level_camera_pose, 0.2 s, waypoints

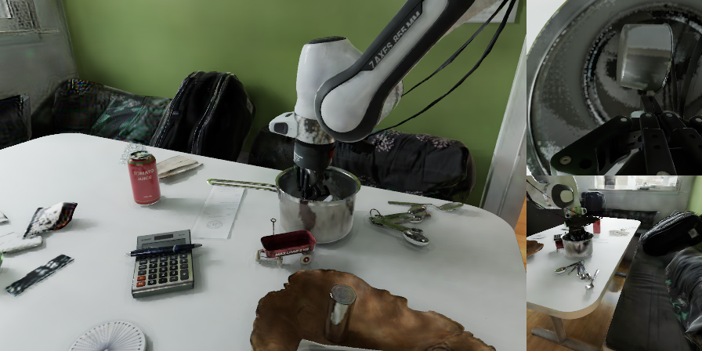R 91 385 664, -3 100 9, 28 9 -96, 2. Camera 424, -1 42 91, 100 1 0
R523596416497600509528509404002

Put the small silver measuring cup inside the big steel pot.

R522599417496599511530512405000
